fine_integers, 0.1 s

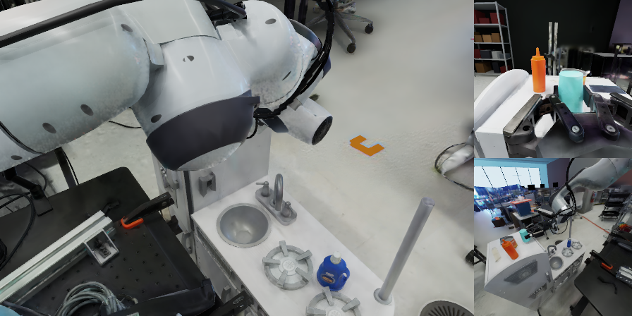R 629 401 426, -11 99 -2, 99 11 3, 44. Camera 190 -365 924, 40 62 -67, 84 -54 0
62876,40066,42612,-11270,-12989,-11350,4357

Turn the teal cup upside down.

62845,40357,42479,-11233,-12614,-11115,397
